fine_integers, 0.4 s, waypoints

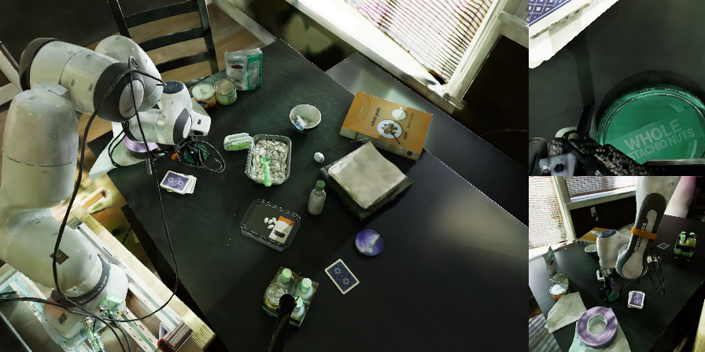R 491 182 1, -1 0 -100, 17 99 -1, 88. Camera 82 -510 1086, 40 34 -85, 64 -76 0
49107,18191,133,-2670,-31255,81,8780

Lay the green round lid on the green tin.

49036,18385,130,-2612,-31237,8,8780
